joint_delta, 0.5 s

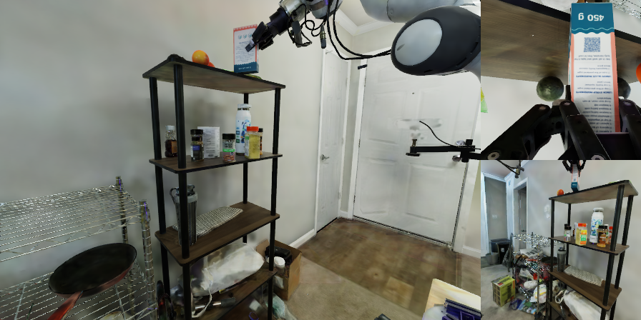R joints 8 15 -30 -50 46 106 -40, 718 -29 443, 72 38 -58, -46 89 1, 33. Camera 126 541 149, 74 -65 -17, -66 -75 1

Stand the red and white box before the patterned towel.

R480522501549518488512467
